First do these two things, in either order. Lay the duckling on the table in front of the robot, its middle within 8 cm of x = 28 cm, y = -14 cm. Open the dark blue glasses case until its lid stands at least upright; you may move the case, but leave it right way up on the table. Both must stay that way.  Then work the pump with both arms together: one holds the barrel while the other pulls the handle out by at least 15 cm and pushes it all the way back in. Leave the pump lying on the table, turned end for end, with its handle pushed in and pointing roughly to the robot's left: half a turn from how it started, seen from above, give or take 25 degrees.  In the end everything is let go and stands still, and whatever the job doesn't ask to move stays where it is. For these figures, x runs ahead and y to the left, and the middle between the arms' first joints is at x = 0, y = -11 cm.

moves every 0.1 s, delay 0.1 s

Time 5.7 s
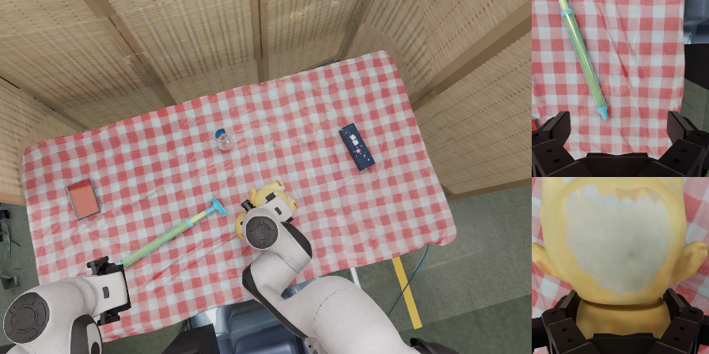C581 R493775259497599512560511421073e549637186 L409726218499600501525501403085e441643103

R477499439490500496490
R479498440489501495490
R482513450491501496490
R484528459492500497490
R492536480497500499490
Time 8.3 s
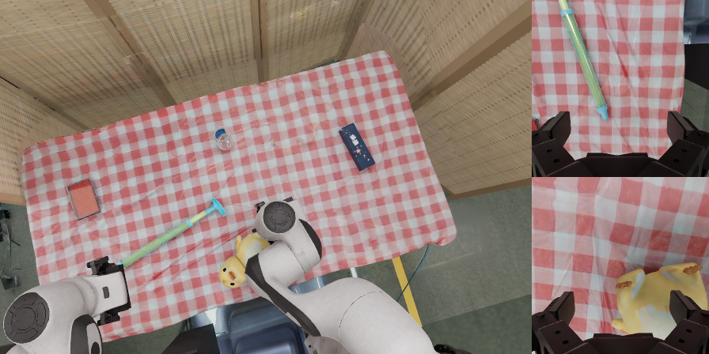C581 R502774257491600496536500407085e557637185 L409726218499600501525501403085e441643103

R537506552502512507500
R536506553502513507500
R539507546504516508500
R544507538504520509500
R554509525505524512500
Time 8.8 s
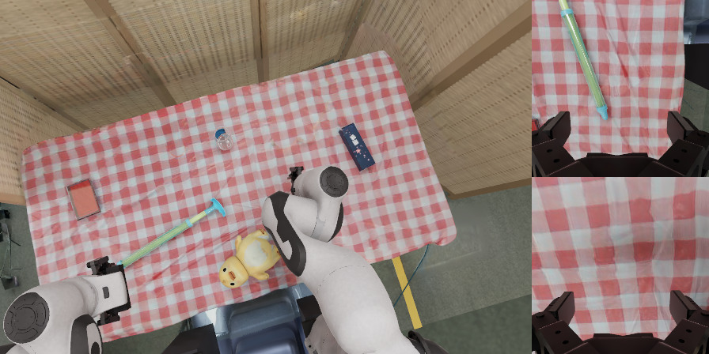C581 R523776283479597506507508401085e542639192 L409726218499600501525501403085e441643103

R557509519506527514500
R559511514506529515500
R559512512506529514500
R559511514507529514500
R560511514507530514500
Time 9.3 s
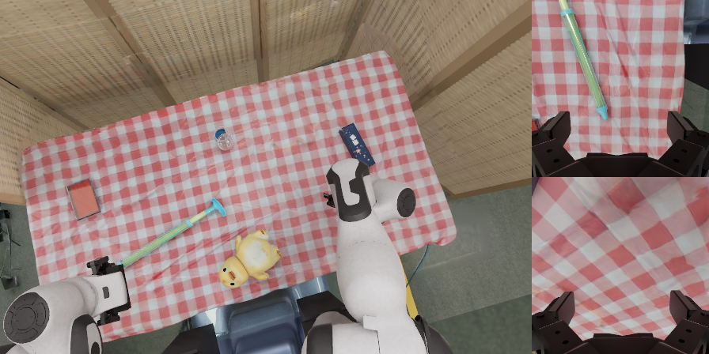C581 R555781292464588532452512413085e540643202 L409726218499600501525501403085e441643103

R559511513506529515500
R560511514506529514500
R550509512505524511500
R539508509504520509500
R520505506502512506500
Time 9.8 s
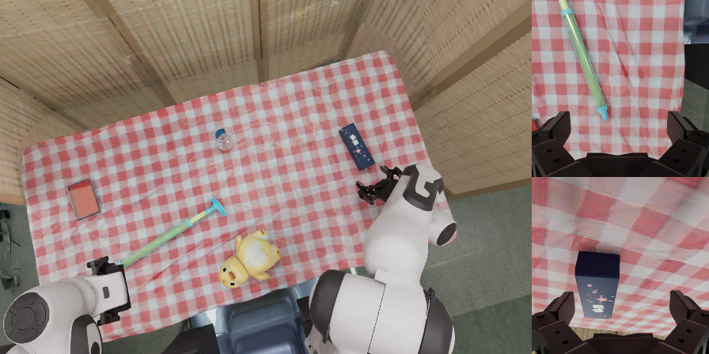C581 R585786298468574559413503450085e543650216 L409726218499600501525501403085e441643103

R512504503501506502500
R503501501
hold
hold
hold
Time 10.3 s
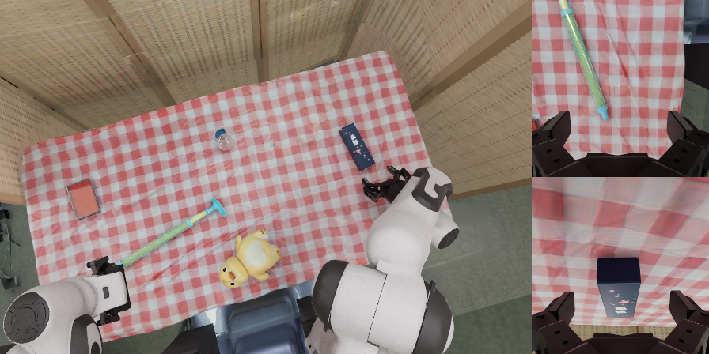C581 R589787299470572563410500457085e544653220 L409726218499600501525501403085e441643103

R499510505499500500485
R497520511499499500485
R496525514500499500489
R497523513
R498514509
